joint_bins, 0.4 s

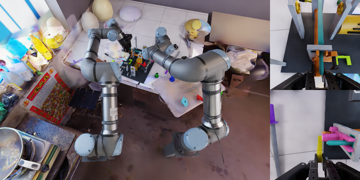R joints -69 -128 -83 -52 82 -132, 743 -209 60, 17 -8 -98, 47 88 1, 13. L joints -91 -154 -35 -94 64 119, 808 41 48, -21 -43 -88, -89 46 -1, 18. Camera -122 18 1068, 47 0 -89, -4 -100 -2

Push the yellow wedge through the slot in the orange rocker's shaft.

129 127 129 128 128 129 1 128 128 128 128 128 128 0
